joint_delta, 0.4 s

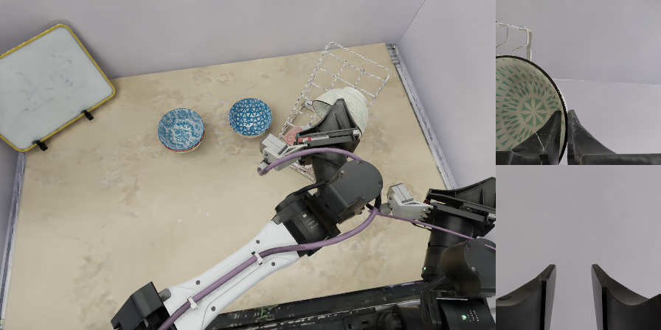R joints -10 29 15 8 25 -106, 234 -451 234, 81 -58 -10, 26 20 94, 31. L joints -64 134 118 13 -62 -95, 406 -211 288, 100 -4 -4, 5 4 100, 5. Camera 143 -16 738, 36 -4 -93, -15 -99 -1

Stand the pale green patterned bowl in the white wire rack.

R500500500500500500501 L491545537556450452495
